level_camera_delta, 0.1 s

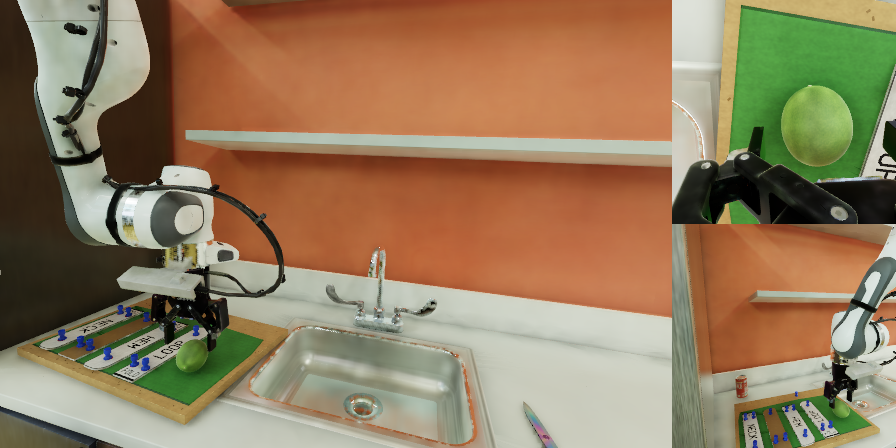R -267 351 596, 0 100 1, -98 0 18, 83. Camera 532, 1 16 99, 100 -5 0

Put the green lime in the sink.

R502521502499500501460
